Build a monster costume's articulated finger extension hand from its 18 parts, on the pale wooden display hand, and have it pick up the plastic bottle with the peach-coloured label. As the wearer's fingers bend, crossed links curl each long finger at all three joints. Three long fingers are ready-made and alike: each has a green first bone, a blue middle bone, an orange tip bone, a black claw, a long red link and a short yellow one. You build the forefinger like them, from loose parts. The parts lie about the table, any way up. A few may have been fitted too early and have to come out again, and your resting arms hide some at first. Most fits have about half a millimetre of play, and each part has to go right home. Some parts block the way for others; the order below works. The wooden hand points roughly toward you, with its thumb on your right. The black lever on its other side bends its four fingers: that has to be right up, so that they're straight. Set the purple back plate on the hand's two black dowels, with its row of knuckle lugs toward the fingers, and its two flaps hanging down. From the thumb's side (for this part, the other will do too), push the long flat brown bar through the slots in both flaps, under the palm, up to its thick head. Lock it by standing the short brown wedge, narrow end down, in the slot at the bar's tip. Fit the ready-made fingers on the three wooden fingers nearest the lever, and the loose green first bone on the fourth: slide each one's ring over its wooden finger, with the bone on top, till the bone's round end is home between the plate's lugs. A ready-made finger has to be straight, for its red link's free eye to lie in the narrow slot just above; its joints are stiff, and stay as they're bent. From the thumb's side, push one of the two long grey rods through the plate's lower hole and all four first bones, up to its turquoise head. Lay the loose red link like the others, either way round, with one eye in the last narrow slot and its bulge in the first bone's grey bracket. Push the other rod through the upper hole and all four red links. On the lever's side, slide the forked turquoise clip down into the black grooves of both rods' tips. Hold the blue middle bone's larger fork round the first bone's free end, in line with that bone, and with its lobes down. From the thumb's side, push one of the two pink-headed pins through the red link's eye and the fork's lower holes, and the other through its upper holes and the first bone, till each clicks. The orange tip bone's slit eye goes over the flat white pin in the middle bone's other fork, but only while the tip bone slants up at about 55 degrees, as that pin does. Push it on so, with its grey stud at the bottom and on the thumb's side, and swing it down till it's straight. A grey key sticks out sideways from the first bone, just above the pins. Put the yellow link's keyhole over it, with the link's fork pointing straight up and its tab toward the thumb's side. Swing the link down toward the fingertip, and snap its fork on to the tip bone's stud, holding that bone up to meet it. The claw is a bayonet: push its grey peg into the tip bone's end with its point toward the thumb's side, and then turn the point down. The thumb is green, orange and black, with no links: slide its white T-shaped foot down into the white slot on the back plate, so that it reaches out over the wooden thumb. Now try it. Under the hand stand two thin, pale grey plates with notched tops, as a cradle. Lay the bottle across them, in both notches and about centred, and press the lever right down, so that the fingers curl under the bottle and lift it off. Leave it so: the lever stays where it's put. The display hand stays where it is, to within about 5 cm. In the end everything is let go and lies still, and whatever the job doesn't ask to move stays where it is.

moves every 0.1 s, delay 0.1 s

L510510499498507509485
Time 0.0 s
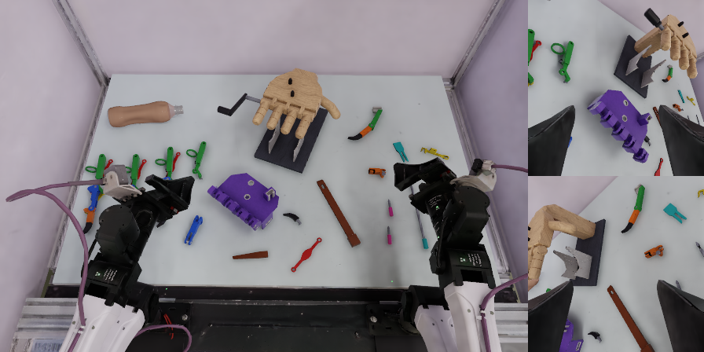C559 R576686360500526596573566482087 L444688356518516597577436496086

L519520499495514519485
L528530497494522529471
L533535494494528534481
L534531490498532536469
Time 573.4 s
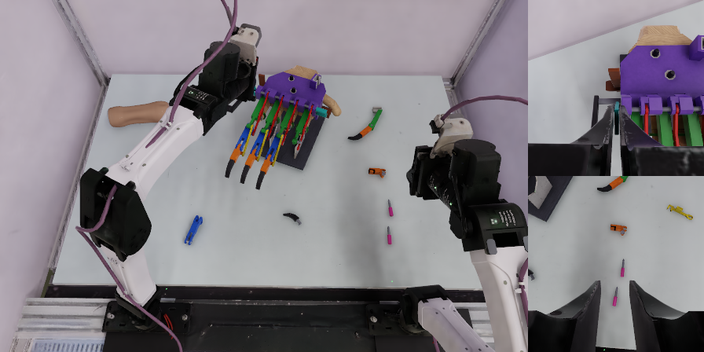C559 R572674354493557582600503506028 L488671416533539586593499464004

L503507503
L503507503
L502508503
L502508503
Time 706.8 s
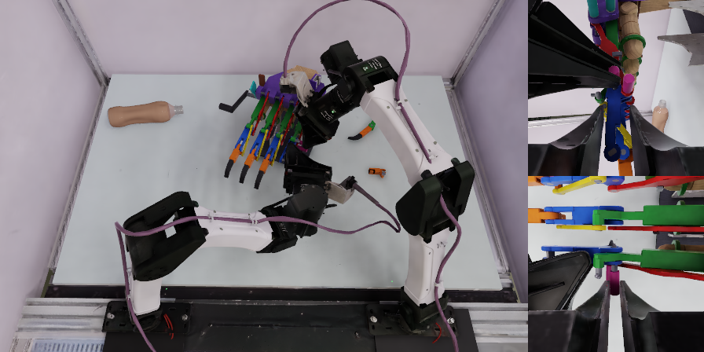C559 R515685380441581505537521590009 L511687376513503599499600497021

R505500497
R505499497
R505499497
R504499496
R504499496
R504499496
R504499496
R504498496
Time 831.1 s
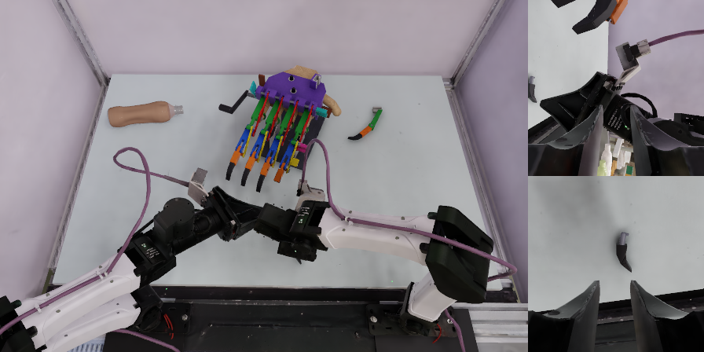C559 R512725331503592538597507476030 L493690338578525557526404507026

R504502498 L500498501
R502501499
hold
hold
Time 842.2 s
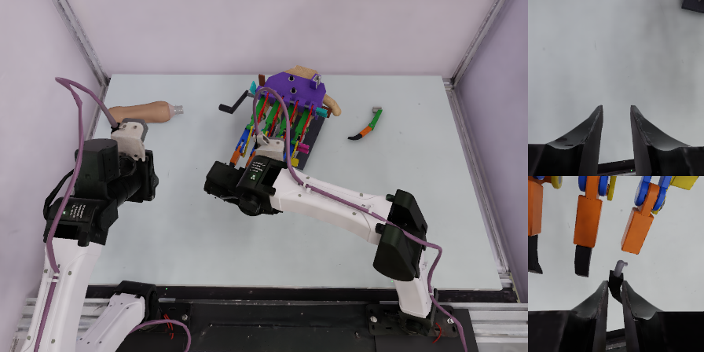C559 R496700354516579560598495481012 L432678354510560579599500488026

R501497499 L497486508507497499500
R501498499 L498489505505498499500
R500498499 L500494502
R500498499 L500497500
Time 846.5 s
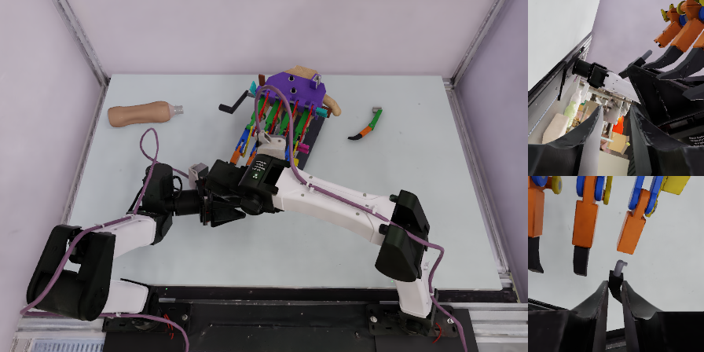C559 R497699354516578561598495481012 L481701347596522518513409539026

L501503491497503499500
L500504493498503499500
L500503495
L501502497
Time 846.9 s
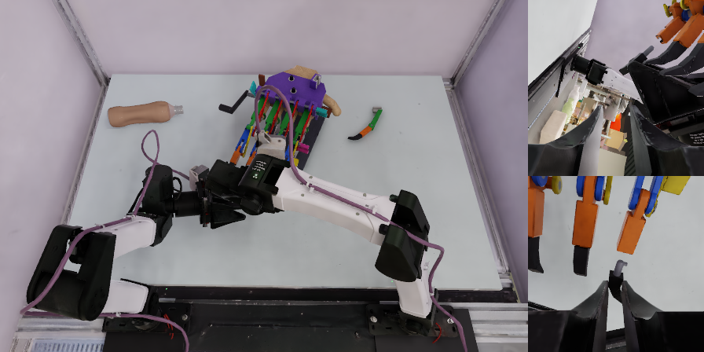C559 R497699354516578561598495481012 L481702345596521516513409541026

L500501498
hold
hold
hold
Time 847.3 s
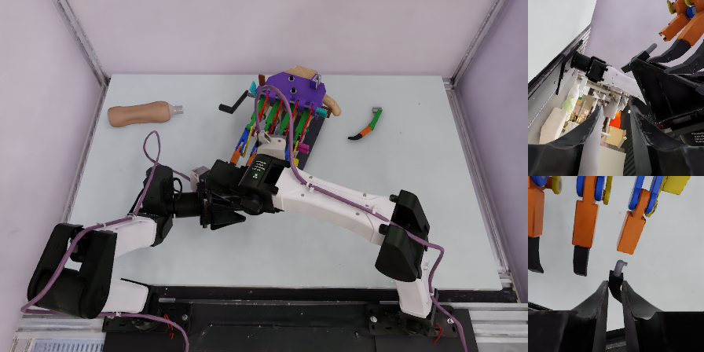C559 R497699354516578560598495481012 L481702345597520515513410541026

hold
R501500502
R502499505
R503498506
R504497508
R503497507
R501497505
R499497503
R499497502
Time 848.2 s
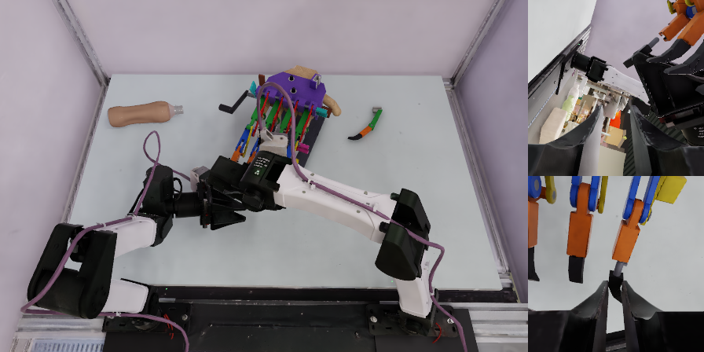C559 R498699355517578560598494480012 L481702345597520515513410541026

R499497502
R499497502
R499497502
R499497502
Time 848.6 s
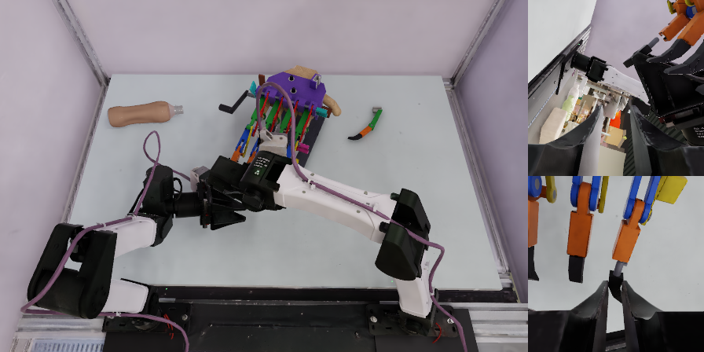C559 R498699355517578560598494481012 L481702345597520515513410541026

R499497502
R499497502
R499497501
R499497500
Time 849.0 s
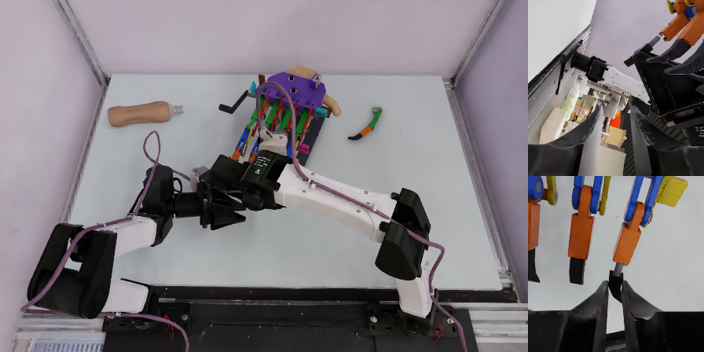C559 R498699355517578560598494481012 L481702345597520515513410541026

R499497500
R499497500
R499497500
R499498500
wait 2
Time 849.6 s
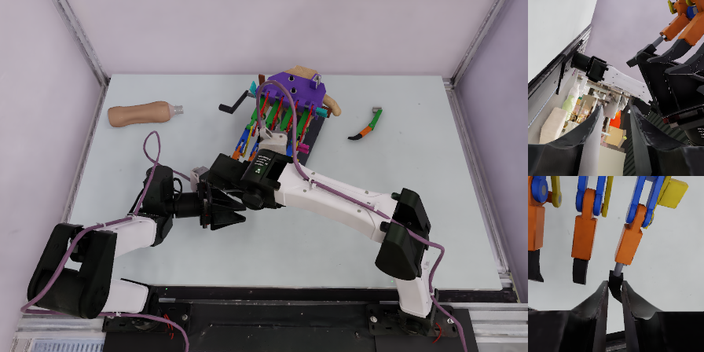C559 R498698356516578560598495481012 L481702345597520515513410541026

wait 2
R502500501
R502499502
R503498503
R504497505
R503497504
R502497503
R502497502
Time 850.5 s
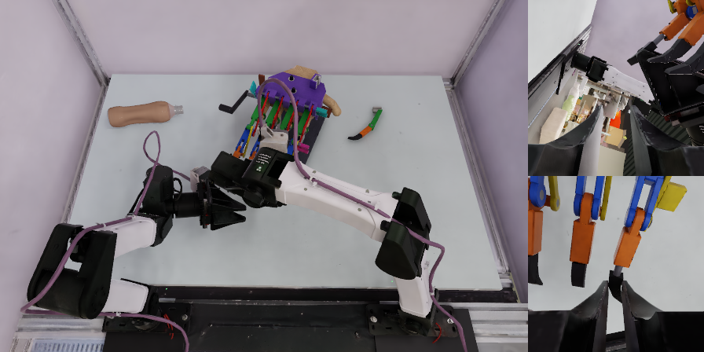C559 R498698356516579560598495481012 L481702345597520515513410541026

R502497503
R502498502
R502498502
R502498502
R502498502
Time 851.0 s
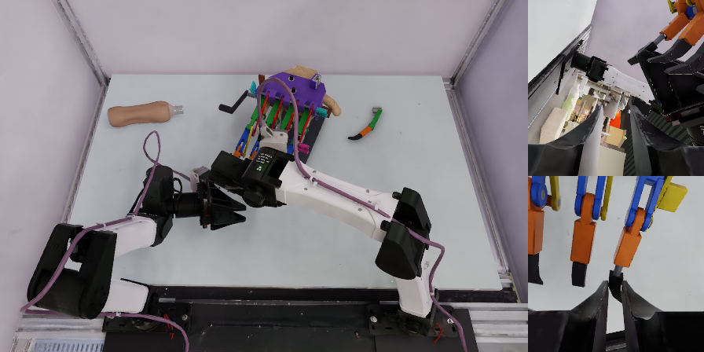C559 R498698356516579560598495481012 L481702345597520515513410541026

R502498502
R502498502
R501498502
R501498502
R501498502
R501498502
R501498502
R501498502
R501498502
R501498501
R501498501
R501498501
R501498501
R501498501
R501499501
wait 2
R500500500
R500500499
R499501498
R499501497
R499501497
R499501497
R499501497
R499501497
R499501497
R499501497
R499501497
R499501497
R500501498
R501501499
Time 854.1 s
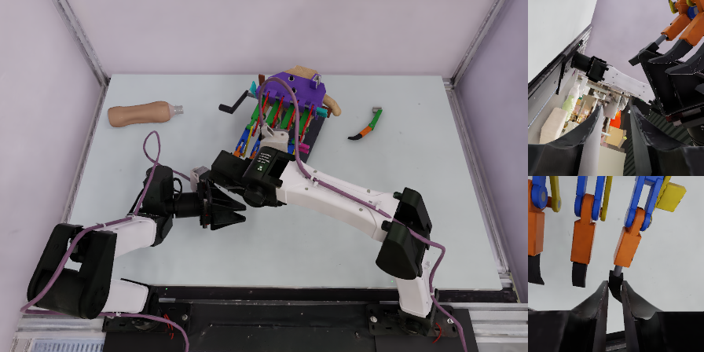C559 R498698356516578560598496481012 L481702345597520515513410541026

R501502499
R501502499
R500502499
R500502499
R500502499
R500502499
R500502499
hold
R500502499
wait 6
R499502498
R499503498
R499503498
R499503498
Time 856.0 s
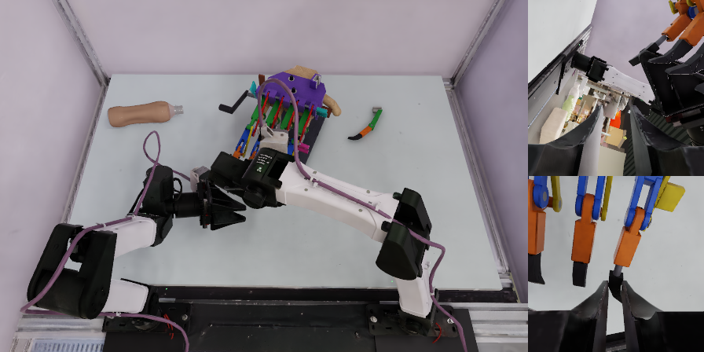C559 R498697356516578561598495480012 L481702345597520515513410541026

R498502498
R498502498
R498502498
R498502498
R498502498
R498502498
R498502498
R498502498
R499502498
R499502499
R499502499
R499502499
R499502499
R499502499
R499502499
hold
R499502499
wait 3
R500501500
R501500502
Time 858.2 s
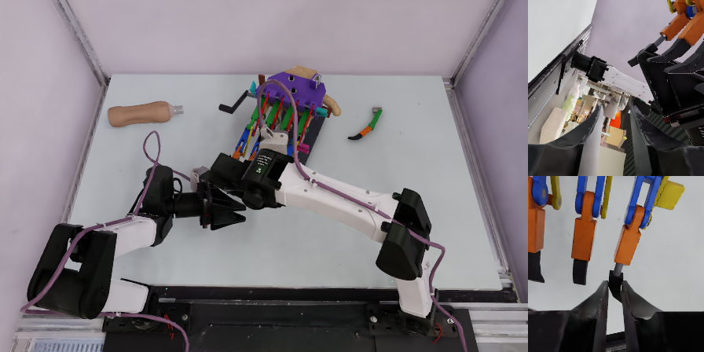C559 R498698356516578561598495480012 L481702345597520515513410541026

R502499503
R502498504
R502498504
R502498504
R502498504
R502498504
R501498503
R501498503
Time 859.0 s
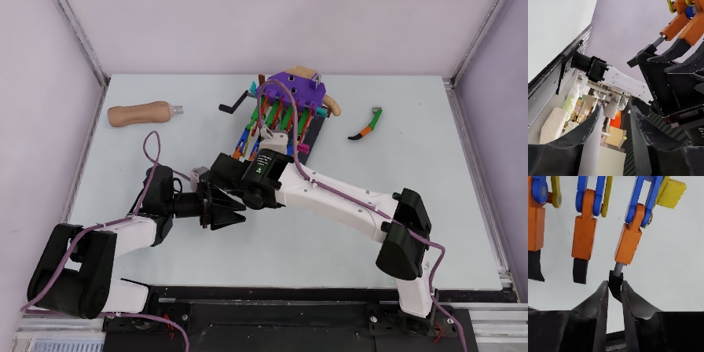C559 R498698356516578560598495481012 L481702345597520515513410541026

R501498503
R500498503
R500498502
R499498501
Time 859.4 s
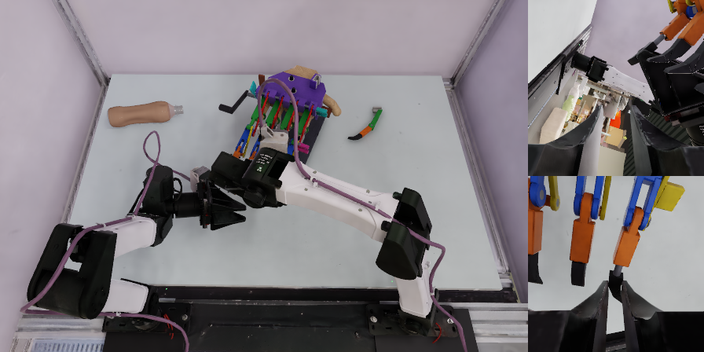C559 R498698356516578560598495481012 L481702345597520515513410541026

R499498501
hold
hold
hold
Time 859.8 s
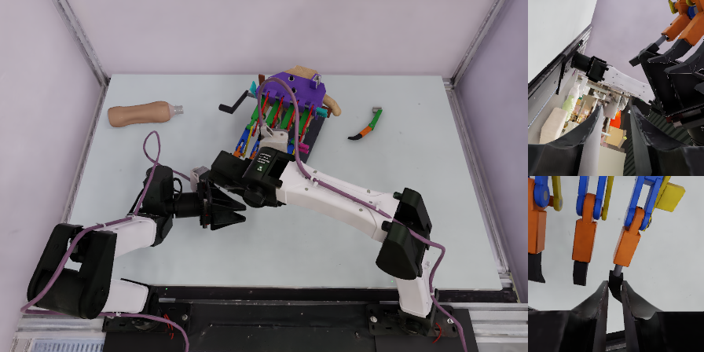C559 R498697356515578560598495481012 L481702345597520515513410541026

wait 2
R499502498
R497503495
R497503495
R497504494
R497504493
R498503494
R499502496
R500502498
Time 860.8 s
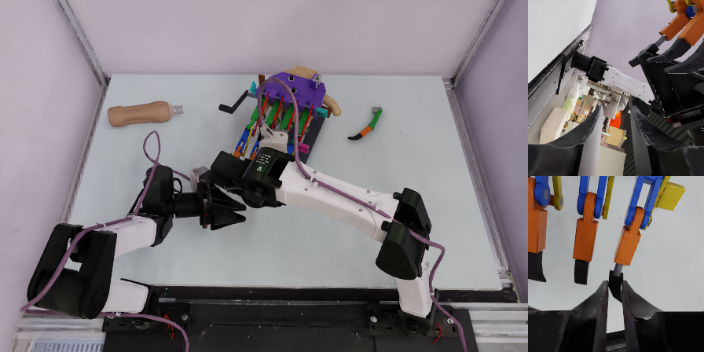C559 R498697356515578560598496481012 L481702345597520515513410541026

R501501500
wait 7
R501501501
R502500502
R502500502
R502500502
hold
hold
R501501501
R501501501
R501501501
R501502501
R502502501
R501502501
R501502500
R501501501
hold
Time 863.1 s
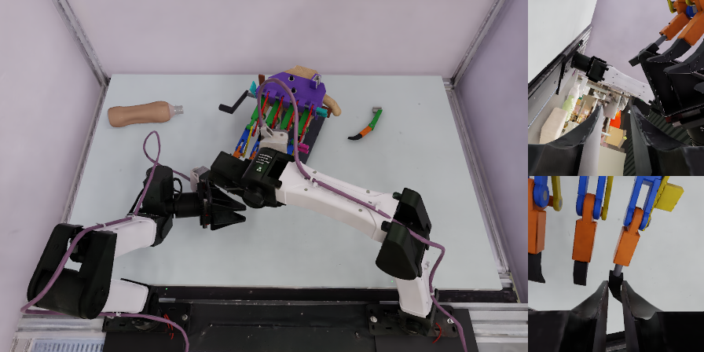C559 R498698356516578561598495481012 L481702345597520515513410541026

hold
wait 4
R500499501
R501498502
R501498504
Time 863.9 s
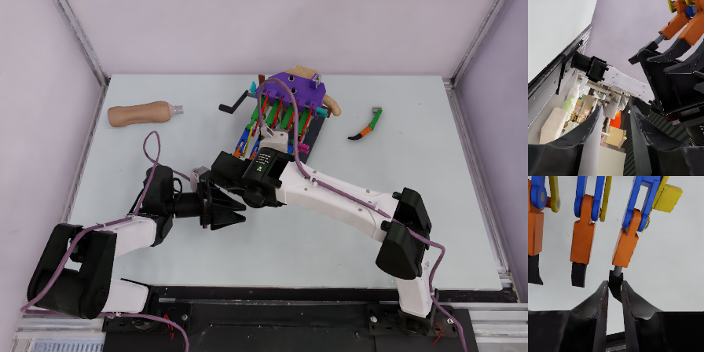C559 R498698357516578560598495481012 L481702345597520515513410541026

R502497504
R501497503
R500497501
R499497500
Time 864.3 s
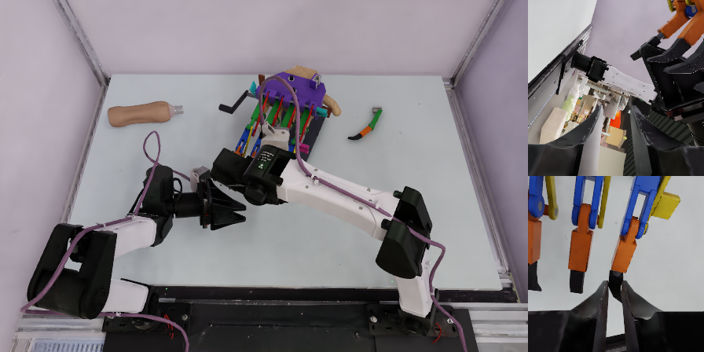C559 R499698358517578560598494481012 L481702345597520515513410541026

R499497500
R499497500
R499497500
R499497500
R499497500
R499497500
R499497500
R499497500
R499497500
R499497500
R499497500
R499498500
hold
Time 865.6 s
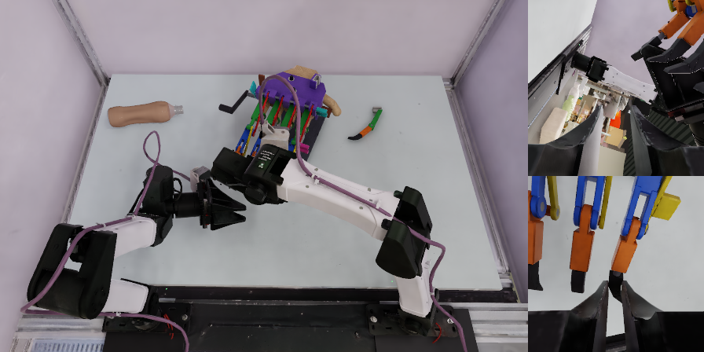C559 R499697358516578560598495481012 L481702345597520515513410541026

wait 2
R501498501
R502497502
R503497504
R504496505
R503497505
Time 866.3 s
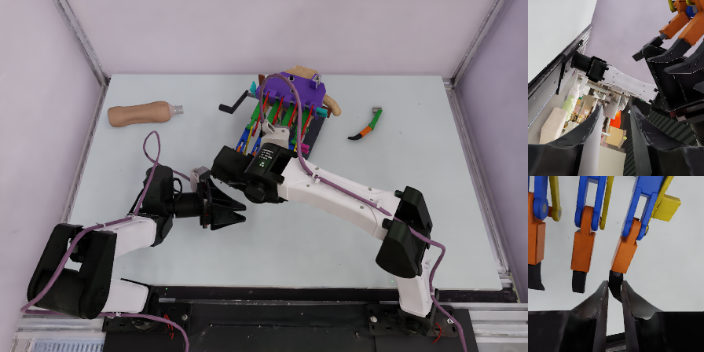C559 R499697358516579560598495481012 L481702345597520515513410541026

R502497503
R501498501
hold
hold
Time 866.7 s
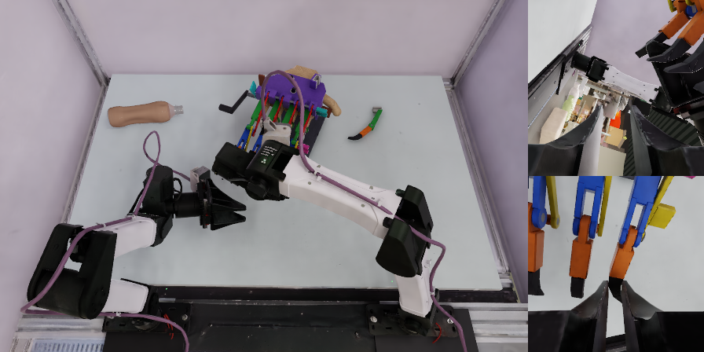C559 R499697359516578560598495481012 L481702345597520515513410541026

R500499500501498503490
R500499500503497505490
R500499500504496508490
R500498499505495510490
R498498500505495511490
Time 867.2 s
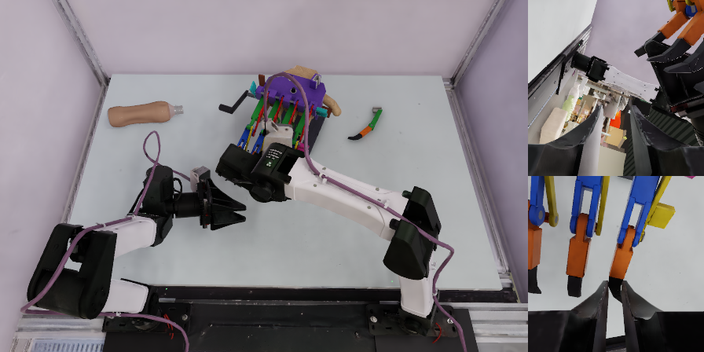C559 R500697359512578562599498483012 L481702345597520515513410541026

R496499502506495511490
R495500503506494512490
R494501503506494512490
R494500503506494512490
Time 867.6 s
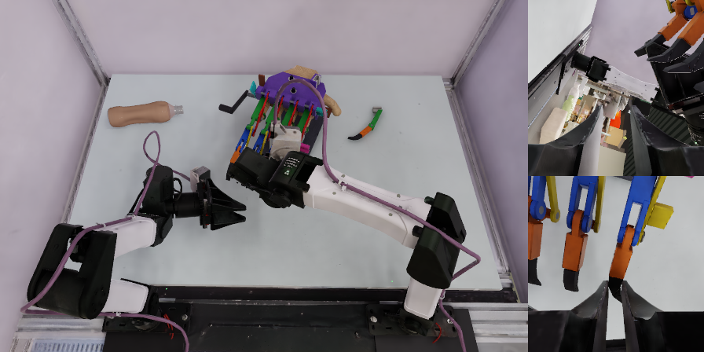C559 R501696359502576565599507488012 L481702345597520515513410541026

R493499503506494513490
R493500503506494513490
R494500503506494513490
R493499503507494513490
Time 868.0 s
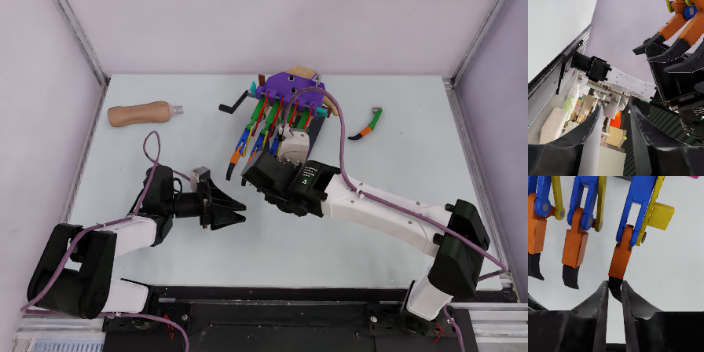C559 R501696358492572569598517494012 L481702345597520515513410541026

R493499503507494513490
R493499503505495510490
R493499503504497507490
R493499503502498504490
